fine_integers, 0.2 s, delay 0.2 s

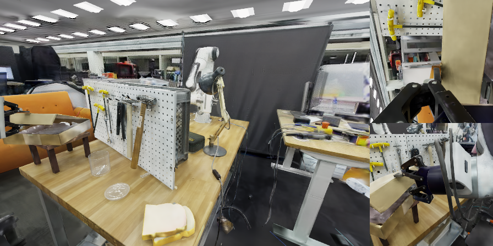R 371 436 269, 88 42 -24, -21 -12 -97, 49. Camera 147 -439 464, 84 45 -30, 48 -88 3
37100,43597,26924,-16069,9972,-7975,4861

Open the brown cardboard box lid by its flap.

42306,45897,38187,-17052,10494,-7746,4534
